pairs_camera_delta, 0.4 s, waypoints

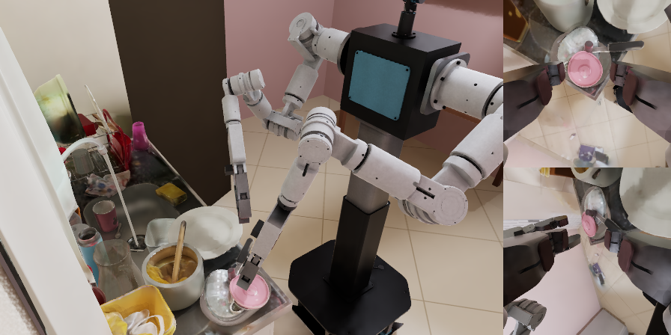R -21 151 1132, 13 95 -29, -3 30 95, 86. L 2 278 1027, -28 71 65, 45 -51 74, 102. Base. Camera 945, 0 -83 -56

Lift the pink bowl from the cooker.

R: position x=+0 y=+0 z=+0 rotation rx=+0.1 ry=+0.0 rz=-0.1 grip=-1 | base forward=+15 left=+8 turn_left=+0.0
